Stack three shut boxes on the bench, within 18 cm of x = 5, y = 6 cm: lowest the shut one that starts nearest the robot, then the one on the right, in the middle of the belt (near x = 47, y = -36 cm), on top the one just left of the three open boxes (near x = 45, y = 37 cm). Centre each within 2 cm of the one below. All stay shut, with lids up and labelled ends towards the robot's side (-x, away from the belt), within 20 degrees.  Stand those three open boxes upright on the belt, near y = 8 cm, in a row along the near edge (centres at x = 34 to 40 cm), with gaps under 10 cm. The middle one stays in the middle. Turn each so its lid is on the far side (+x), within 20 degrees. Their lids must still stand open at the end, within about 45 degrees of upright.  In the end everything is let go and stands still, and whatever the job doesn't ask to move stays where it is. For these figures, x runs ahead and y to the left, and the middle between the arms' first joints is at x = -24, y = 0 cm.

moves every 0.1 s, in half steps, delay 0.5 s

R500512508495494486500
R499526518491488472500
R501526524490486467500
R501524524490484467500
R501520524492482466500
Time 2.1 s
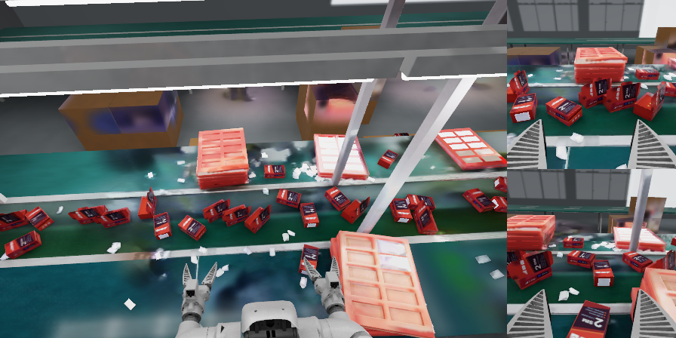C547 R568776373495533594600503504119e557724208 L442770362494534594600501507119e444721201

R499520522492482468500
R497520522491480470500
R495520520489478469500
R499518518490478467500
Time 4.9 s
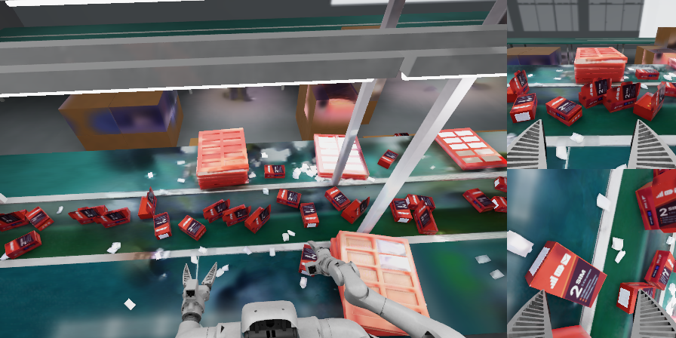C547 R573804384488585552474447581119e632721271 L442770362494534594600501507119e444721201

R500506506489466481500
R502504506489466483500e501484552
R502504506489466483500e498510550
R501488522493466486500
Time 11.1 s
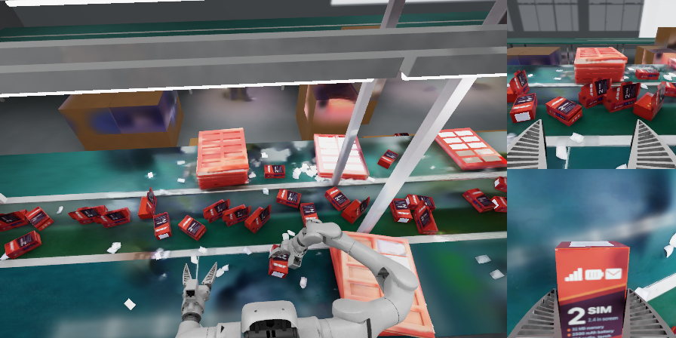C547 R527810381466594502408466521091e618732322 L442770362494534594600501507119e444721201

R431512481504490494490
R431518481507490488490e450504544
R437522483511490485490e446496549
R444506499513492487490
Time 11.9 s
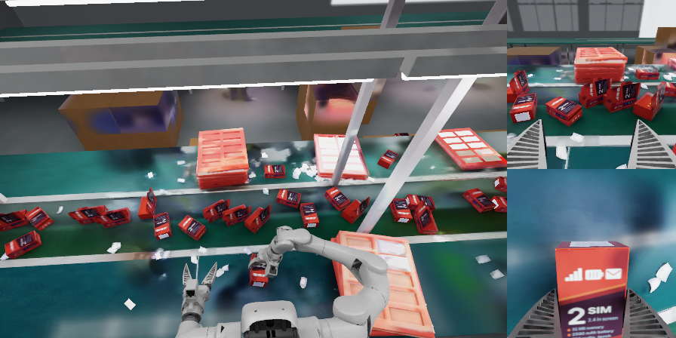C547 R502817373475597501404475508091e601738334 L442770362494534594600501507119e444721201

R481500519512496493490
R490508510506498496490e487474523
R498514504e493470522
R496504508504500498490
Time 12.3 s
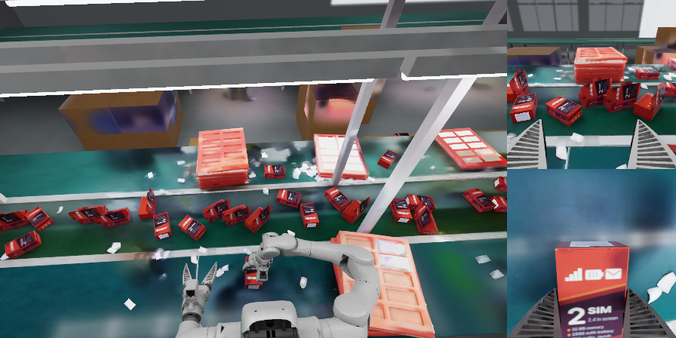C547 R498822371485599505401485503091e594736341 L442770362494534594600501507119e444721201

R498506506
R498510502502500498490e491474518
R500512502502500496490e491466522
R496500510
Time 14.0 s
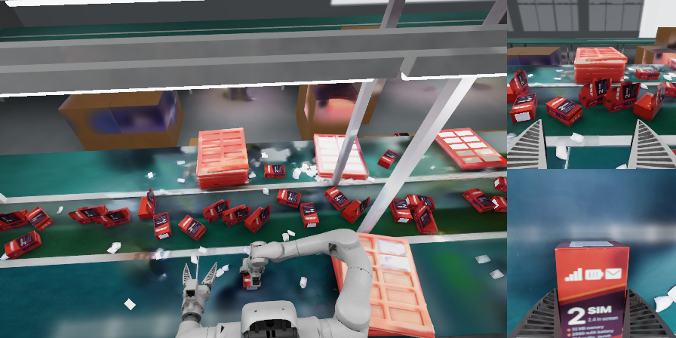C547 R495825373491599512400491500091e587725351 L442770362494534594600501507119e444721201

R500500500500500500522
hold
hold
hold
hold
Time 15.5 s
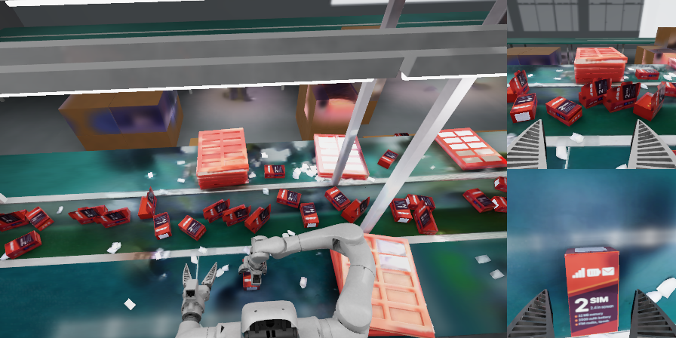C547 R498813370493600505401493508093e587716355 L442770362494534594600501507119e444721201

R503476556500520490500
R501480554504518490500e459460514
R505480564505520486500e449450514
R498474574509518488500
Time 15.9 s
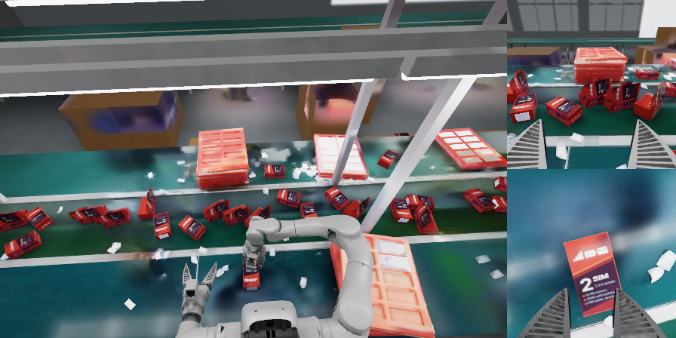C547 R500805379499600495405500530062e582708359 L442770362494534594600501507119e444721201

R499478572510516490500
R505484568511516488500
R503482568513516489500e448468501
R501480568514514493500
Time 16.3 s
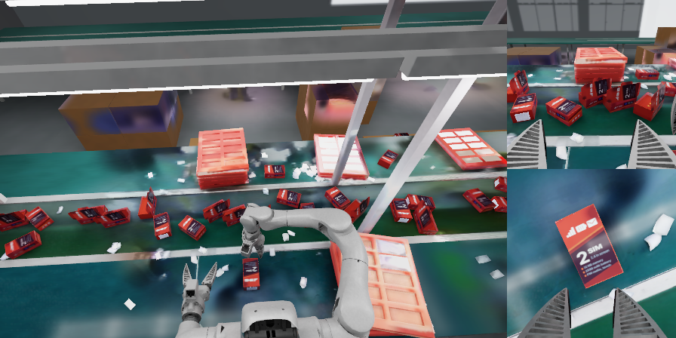C547 R502802390507600495411508545062e573701362 L442770362494534594600501507119e444721201

R496478574514512495500
R501482572512512495500
R503484568512510497500e464484496
R503488560512506499500e472480497
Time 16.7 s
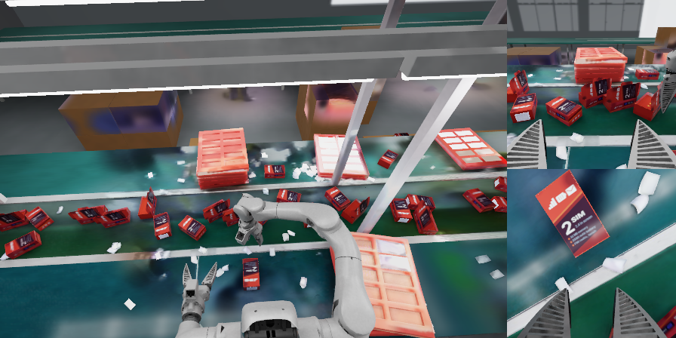C547 R503798404515599501418511556062e563696363 L442770362494534594600501507119e444721201

R497480558512504501500
R498486544508504500500
R500496534506504504500
R501504526504502506500e502482500
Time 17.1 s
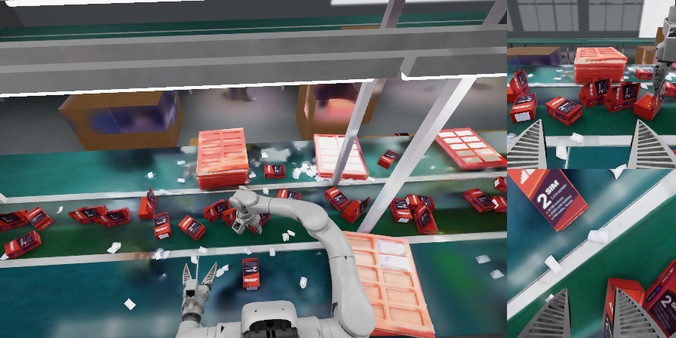C547 R504795418518598508424509564062e555694363 L442770362494534594600501507119e444721201

R503504522504502506500e504476500
R497490524506500504500
R499496516504500504500
R501500512
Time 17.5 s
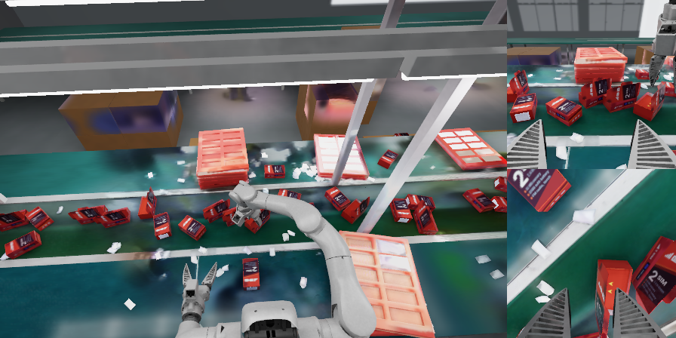C547 R503792428517598515426503567062e552691362 L442770362494534594600501507119e444721201

R504502510502502502500
R502502510502502504500e500484500
R502504510e502482500
R495494512504498502500
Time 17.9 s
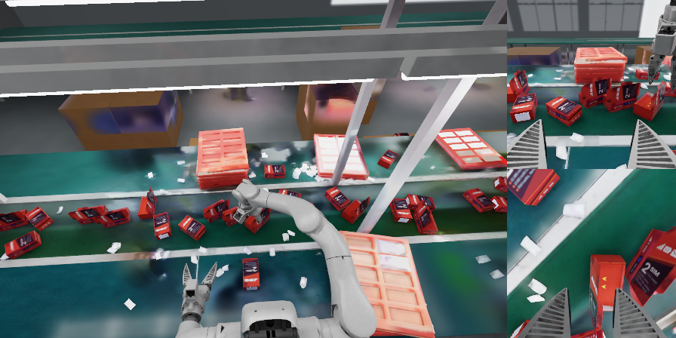C547 R503793432513598517427498568062e553689362 L442770362494534594600501507119e444721201

R496496504
hold
hold
hold
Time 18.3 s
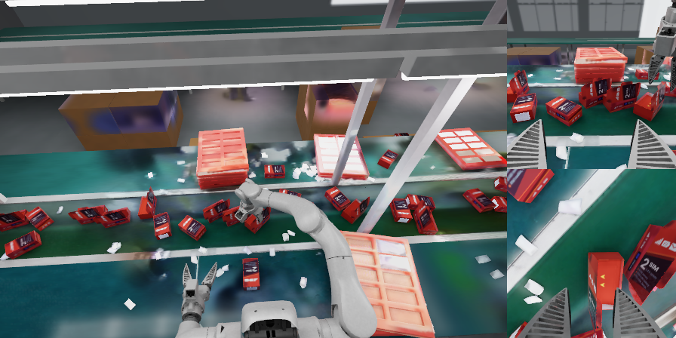C547 R504793435512598518428496570062e554688363 L442770362494534594600501507119e444721201

hold
R506528506
R509556514
R516572509
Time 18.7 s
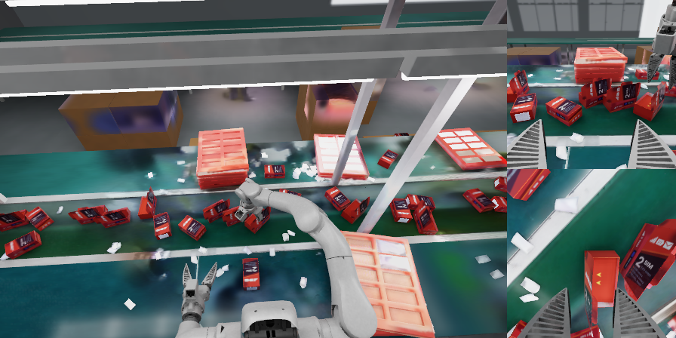C547 R503793435511598519428495569062e554688362 L442770362494534594600501507119e444721201

R518576501
R518564501
R518566503
R518570505
R512556501
R506546500498498500492
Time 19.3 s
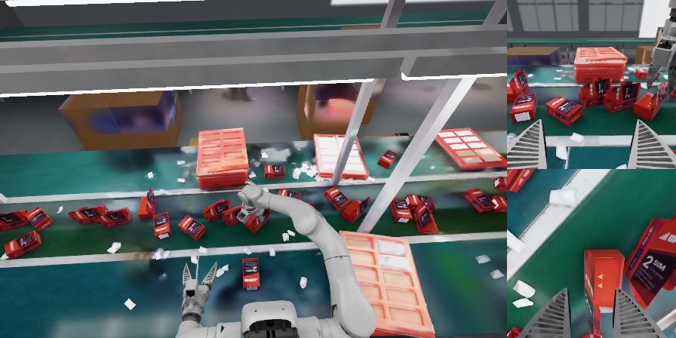C547 R506805438511598519428494569062e554694362 L442770362494534594600501507119e444721201

R504544504500498500492
R502540504500498498485
R502532502498498498489e479538487
R500520496498500498460
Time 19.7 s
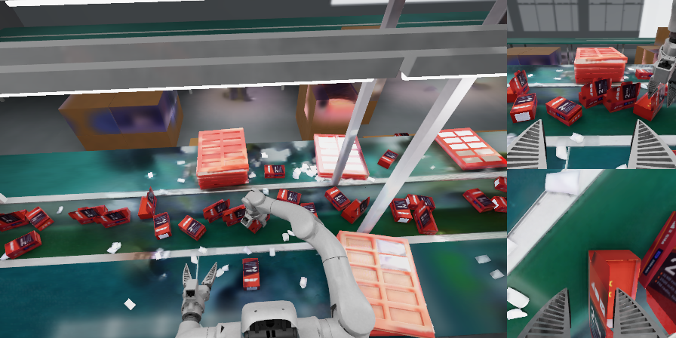C547 R510816439511598519428494570062e553703361 L442770362494534594600501507119e444721201

R498510492498500500460
R498504494498500500480
R500502496
R500502496
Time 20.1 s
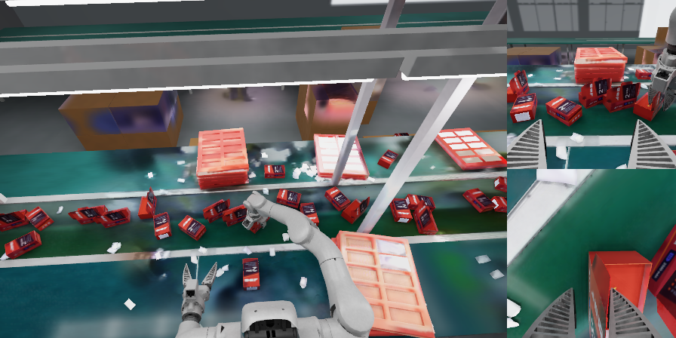C547 R511823442511597520428494569041e551709360 L442770362494534594600501507119e444721201

R500502494
R510490494
R518476495
R526454503500494498498
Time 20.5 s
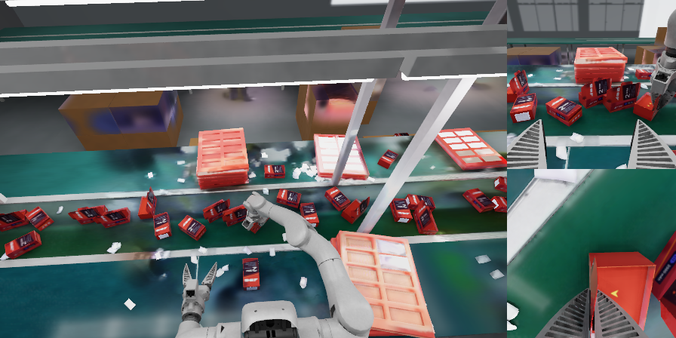C547 R510824441511598519428495570003e550711359 L442770362494534594600501507119e444721201

R530438509502488498498
R528428509500474496498
R528424509498466492498
R516450509498478494498e518472503
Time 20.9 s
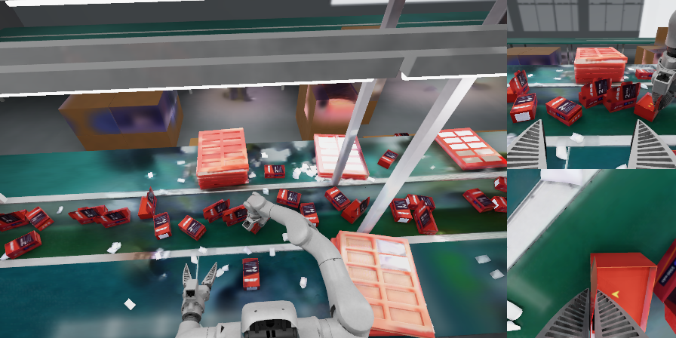C547 R512823439511598518428496569003e553707360 L442770362494534594600501507119e444721201

R508480508500494498498
R500496504
hold
hold
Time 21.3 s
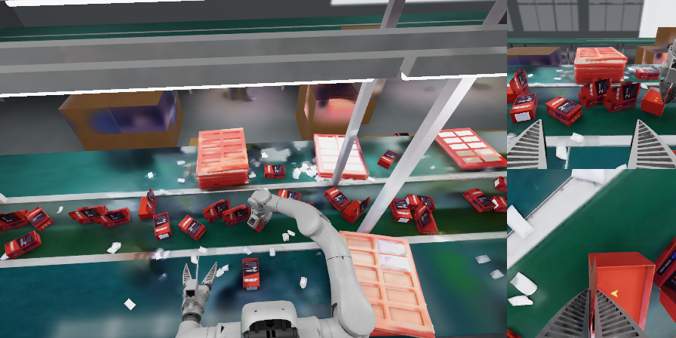C547 R517810440511598518417499556003e560697363 L442770362494534594600501507119e444721201

R498498502
hold
hold
hold
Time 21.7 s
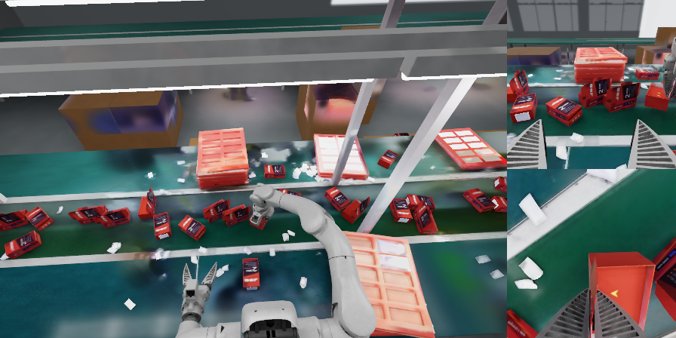C547 R518808440512598518416500554003e561694363 L442770362494534594600501507119e444721201

R516506499502484502498
R532514498506468506498
R544512498506464506498
R540506496504464504498
R532504496502464502498
R528504495502464500498
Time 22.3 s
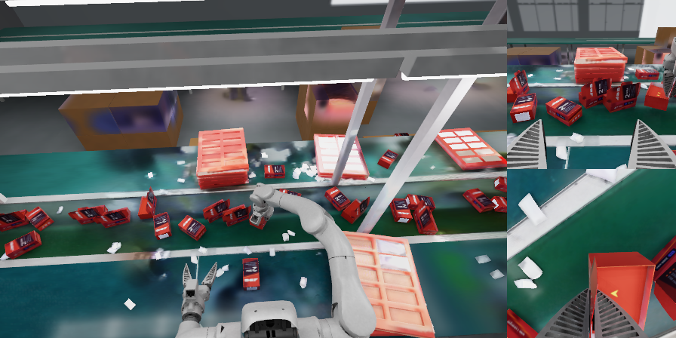C547 R518809441510598520414499550003e564693363 L442770362494534594600501507119e444721201

R524504497502462500498
R518502495500462498498e524498495
R514502495500464496498
R508502494500464498498
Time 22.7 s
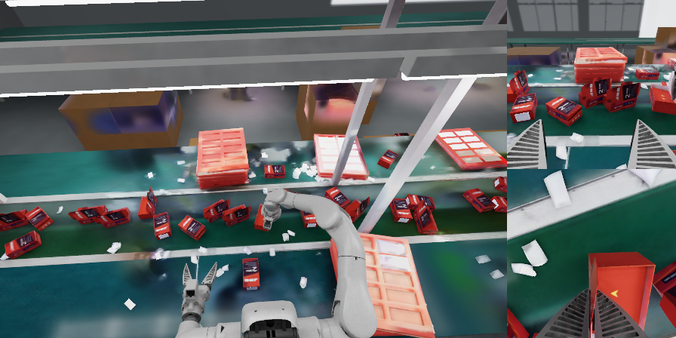C547 R525811441501597525403495525003e575688362 L442770362494534594600501507119e444721201

R508504494500464496498
R508500498500464496498
R504500498500462496498
R504502498500464494498
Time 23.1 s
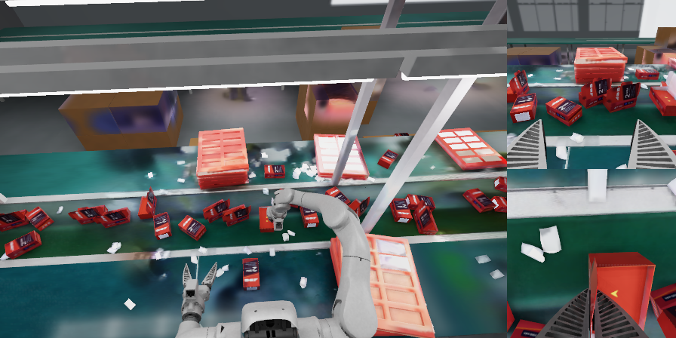C547 R528811442496596526400496497003e580686361 L442770362494534594600501507119e444721201

R502502498500464494498
R500502498500462494498
R500504498500464494498
R498504498500464494498
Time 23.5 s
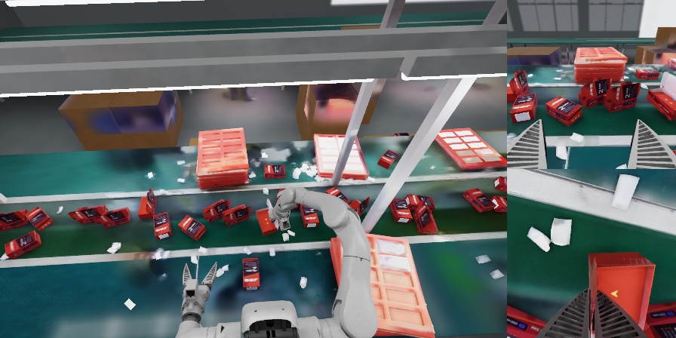C547 R528812443491596525405499470003e580685361 L442770362494534594600501507119e444721201

R500504500500464496498
R498504504500462496498e496508502
R498506504502462496498
R492510498500464498498
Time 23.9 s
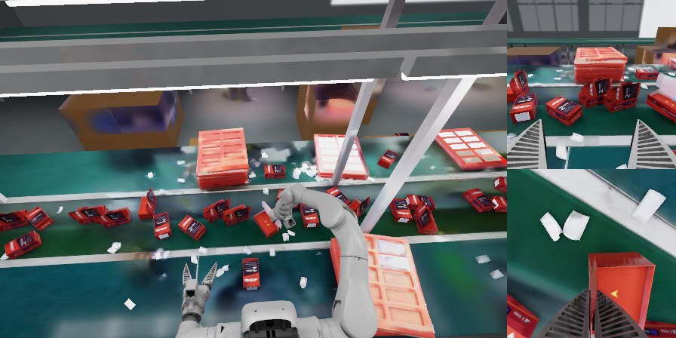C547 R527813443489597523416503445003e577685362 L442770362494534594600501507119e444721201

R496510496498464498498
R496510498500464498498
R496510500500462498498
R498510498500462498498
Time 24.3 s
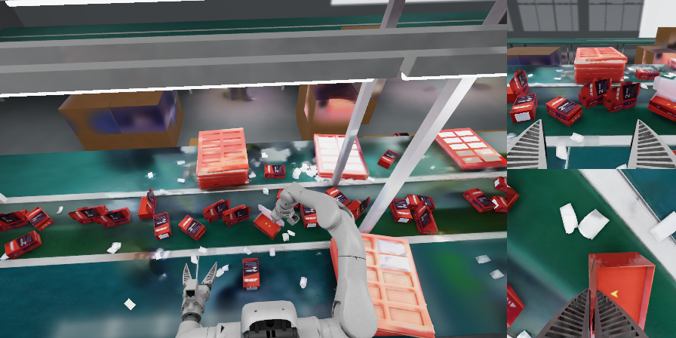C547 R526813444486597521435507424003e576686362 L442770362494534594600501507119e444721201

R498512500500462498498
R498514498500462500498
R498514498500462500498
R500514496500462500498
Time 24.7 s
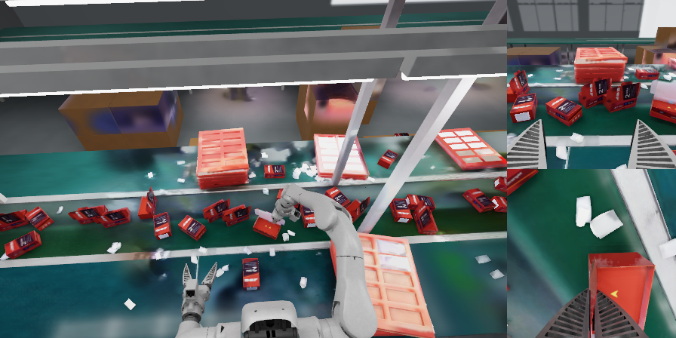C547 R525815444483597517458508410003e575687362 L442770362494534594600501507119e444721201

R500516496500476500498
R502518496498490500498
R504516496498494498498
R504516496
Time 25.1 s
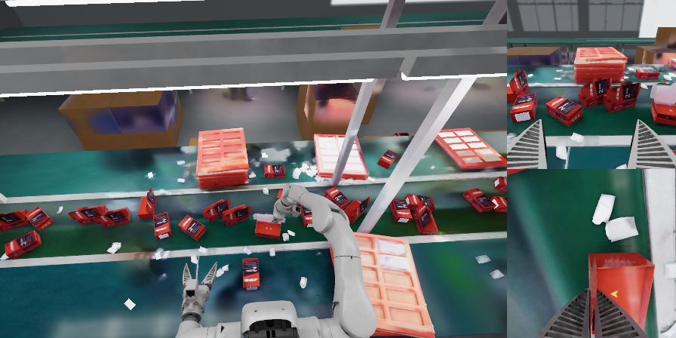C547 R523817444480597512485509402003e574692363 L442770362494534594600501507119e444721201

R504516496500496500498
R504514496500494500498
R506514496
R506510496
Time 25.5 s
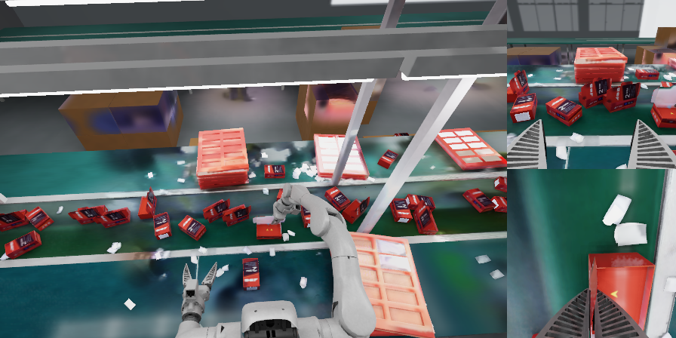C547 R522819444478597510496509400003e573696362 L442770362494534594600501507119e444721201

R506506496
R506504494
R506504494
R506502496
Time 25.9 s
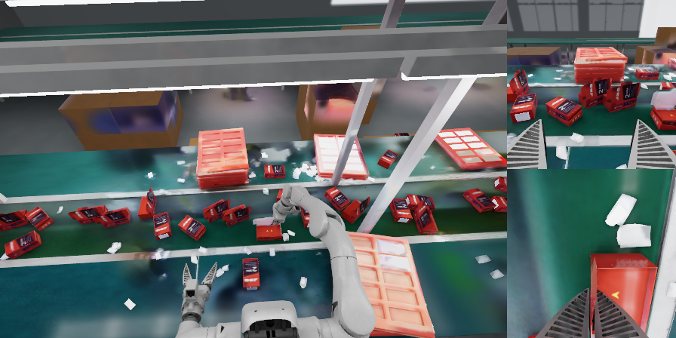C547 R522822444478597510499510400003e573699362 L442770362494534594600501507119e444721201

R506502498
hold
hold
hold
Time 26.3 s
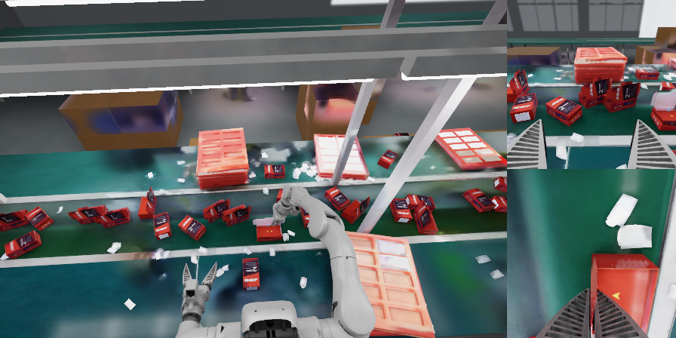C547 R522822443478597509499509400003e572700362 L442770362494534594600501507119e444721201

hold
hold
R500500500500500500538
R500500500500500500538
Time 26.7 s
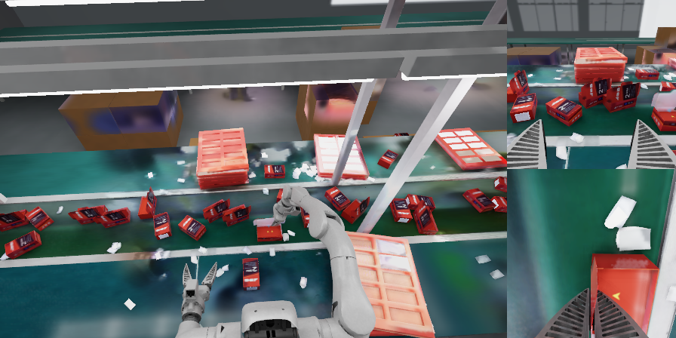C547 R523823443478597509499509400003e573700362 L442770362494534594600501507119e444721201

R500500500500500500525
hold
hold
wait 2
R506474504
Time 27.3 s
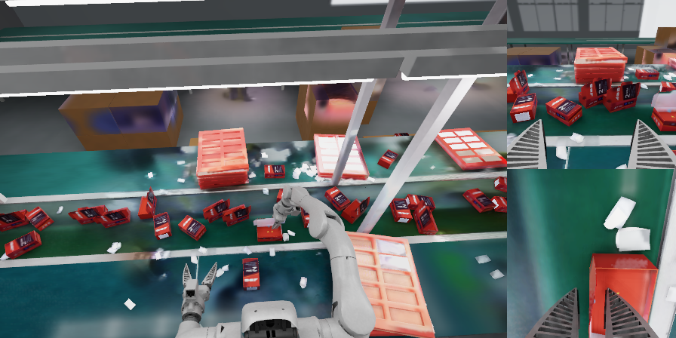C547 R523823443478597509499509400039e573699362 L442770362494534594600501507119e444721201

R512448507
R519420513
R523404515
R527396519
R527394519
R535420518506516492540
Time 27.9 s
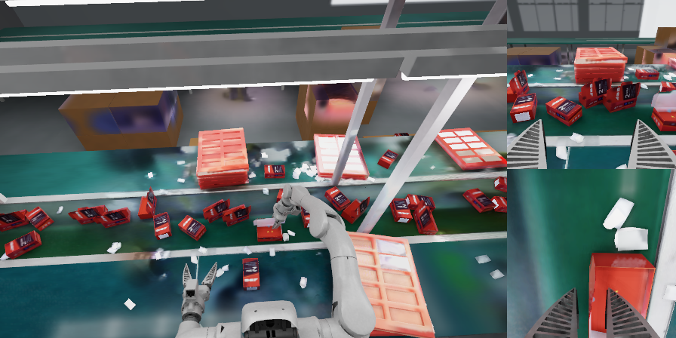C547 R523818443478597509500509400039e574695362 L442770362494534594600501507119e444721201

R543444518511528485540
R553466515511534485540
R563480515511534487540e521466489
R569498513508536490531e529488489
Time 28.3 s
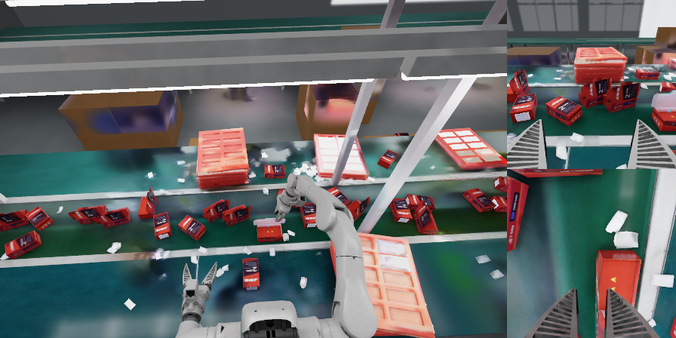C547 R528799445478597508500509400039e577683362 L442770362494534594600501507119e444721201

R569506513508538494513
R564516511508538498500
R558520511508536500500
R556524511508538502500
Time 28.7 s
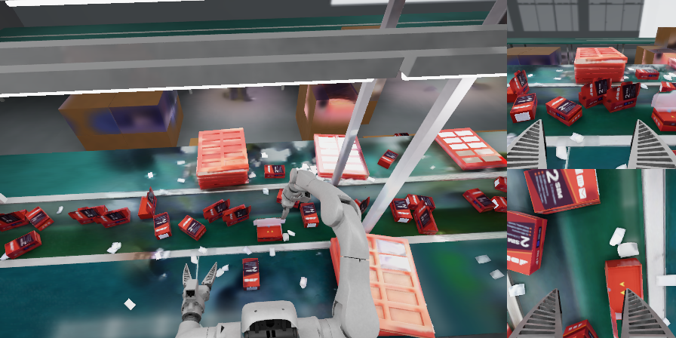C547 R540792449492598519480517403105e579672360 L442770362494534594600501507119e444721201

R554528507508538504500
R552530505506536506500
R550530504506536508500
R546530506508536510500
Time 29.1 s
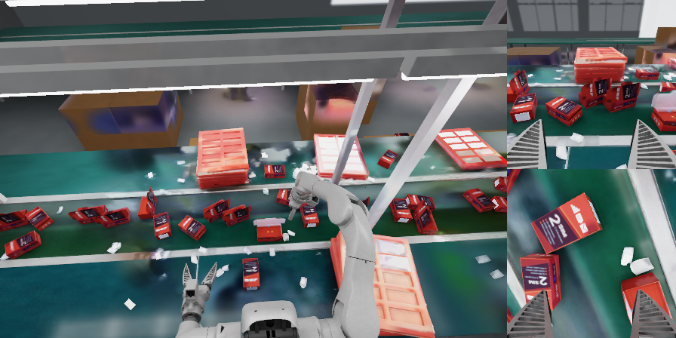C547 R555795453500596526456524413117e584672358 L442770362494534594600501507119e444721201

R544528504508536510500
R538528502505536512500
R536526502505536512500
R534524504507536514500
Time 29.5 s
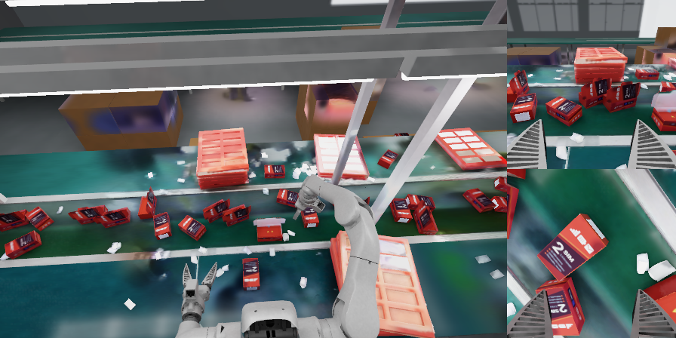C547 R567800455504595531434526429117e590676357 L442770362494534594600501507119e444721201

R528520505507534516500
R516514501504520510500
R512512503504520510500
R510512504505524514500
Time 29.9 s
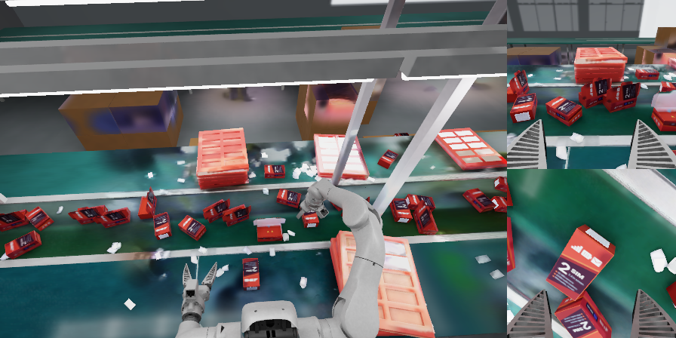C547 R577805456505594535417523450117e596681355 L442770362494534594600501507119e444721201

R510510500504518510500
R508508500503520512500
R504508504505522514500e523526485
R506510502503520512500e523526485
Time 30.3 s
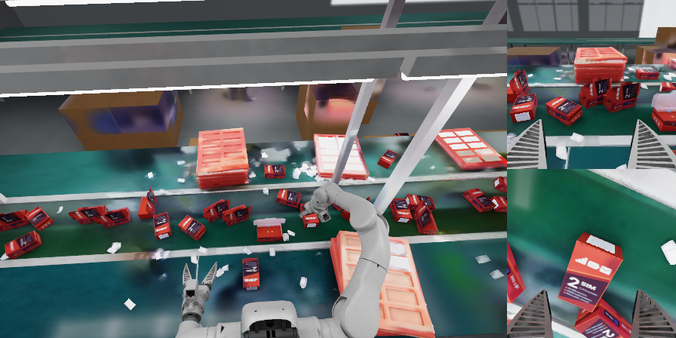C547 R582808457504592538407517467117e601685352 L442770362494534594600501507119e444721201

R506514498501518512500
R502512502504516510500
R502510506504516510500
R498510504502514510500
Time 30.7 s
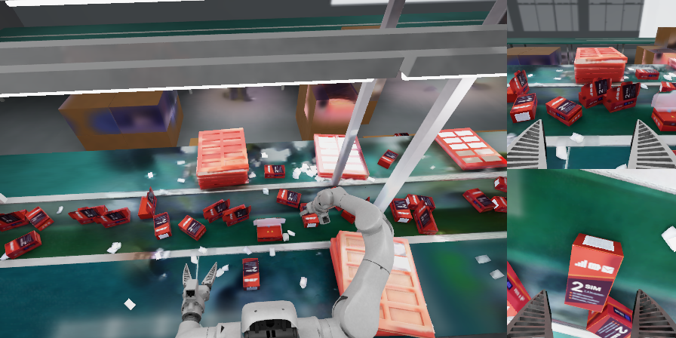C547 R584809458502591541402510482117e605688350 L442770362494534594600501507119e444721201

R500504502502508506500
hold
R496498500
R496498502
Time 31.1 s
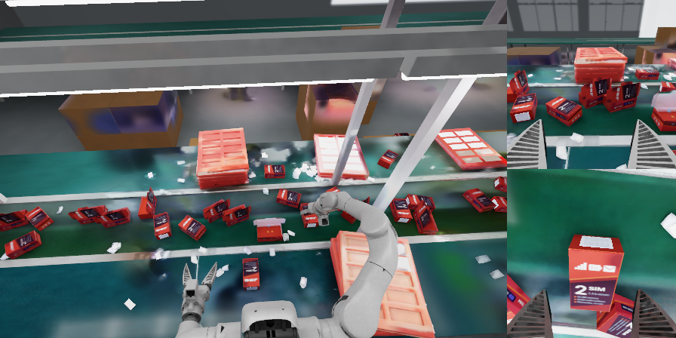C547 R585812458500591542400503493117e608691348 L442770362494534594600501507119e444721201

R496498502
hold
hold
hold
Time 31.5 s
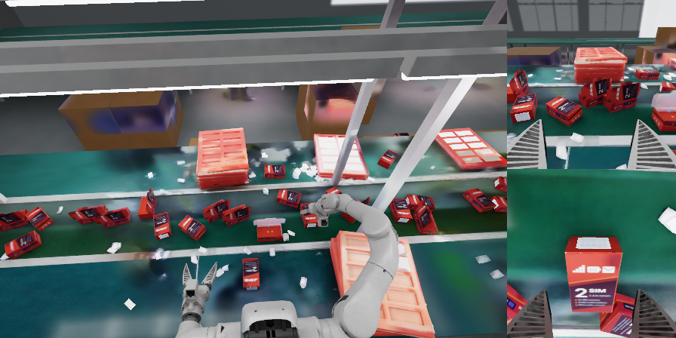C547 R586813458499590543400501497117e609692347 L442770362494534594600501507119e444721201

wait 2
R499526516500502500500
R501552530500504500500
R497544518
R496540510
R495542520
R495540518
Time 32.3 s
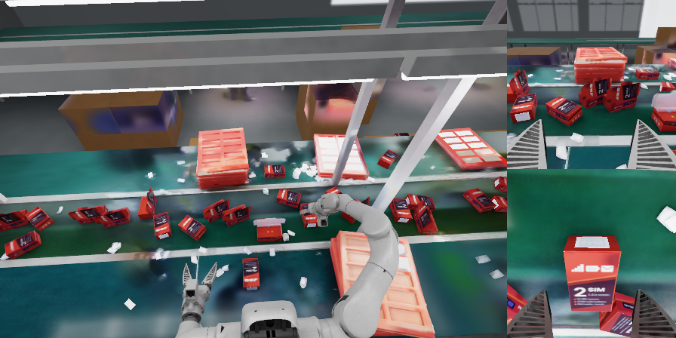C547 R586814459500590544400501498117e607694348 L442770362494534594600501507119e444721201

R496534508
R496520502498500500495
R496508498498500500495
R496498498498500500460
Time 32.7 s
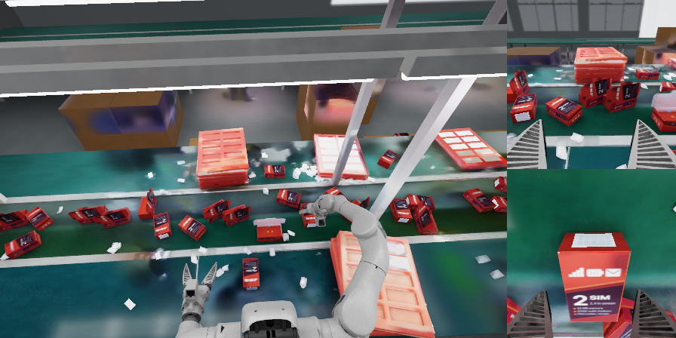C547 R586822464500590544400501499117e602701351 L442770362494534594600501507119e444721201

R498494498498500500460
R508484492500500500460
R515476487500500500460
R523456485500500500460
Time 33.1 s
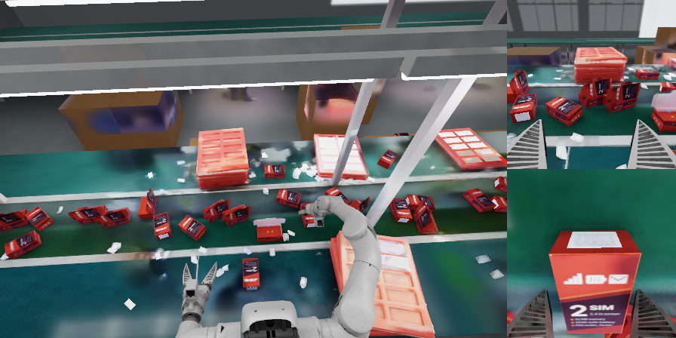C547 R586826466501590543400501499112e598705353 L442770362494534594600501507119e444721201

R529442485
R527430487
R525426487
R518452493e525478481
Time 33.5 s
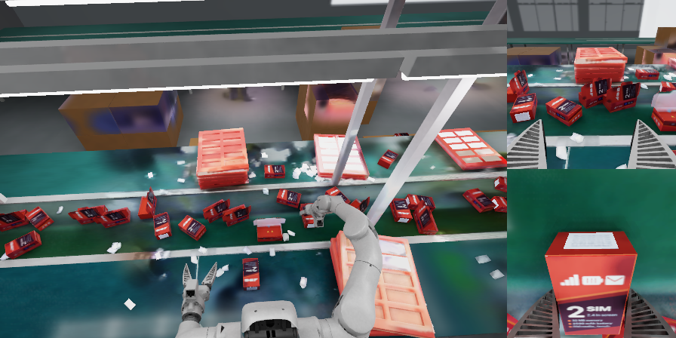C547 R585824463500591542400500500096e600702352 L442770362494534594600501507119e444721201

R512482499e512498491
R506500498
R506504496
R504500498
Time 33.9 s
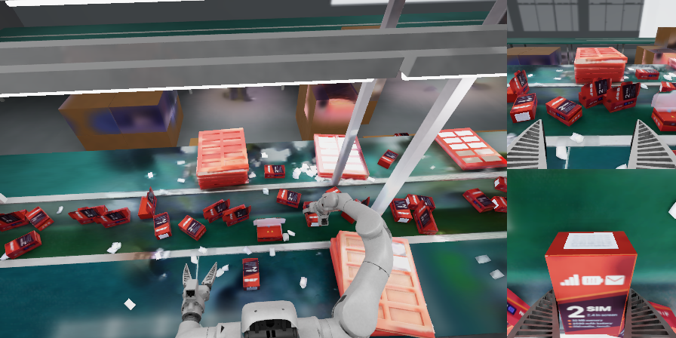C547 R589812460499591542400500500096e606695349 L442770362494534594600501507119e444721201

hold
hold
hold
hold
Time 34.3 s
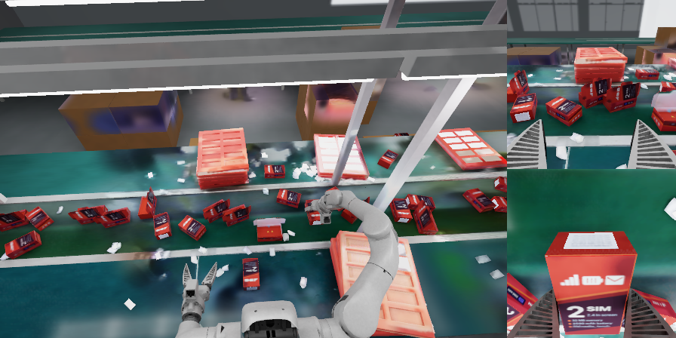C547 R590810460500591543400500500096e609693347 L442770362494534594600501507119e444721201

R485492477500500496490
R468484454498500496490
R470484462
R472480465498502498490
R466480452496502496490
R458478448
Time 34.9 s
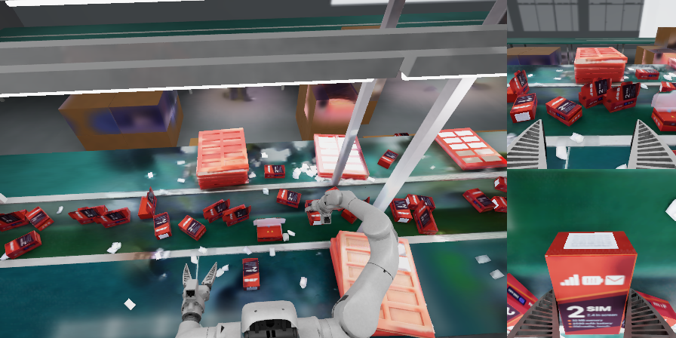C547 R590810458502591542400502499096e609693347 L442770362494534594600501507119e444721201

R460478448498502500490
R459480446496502500490
R456480448
R456480450498502498490e513502487
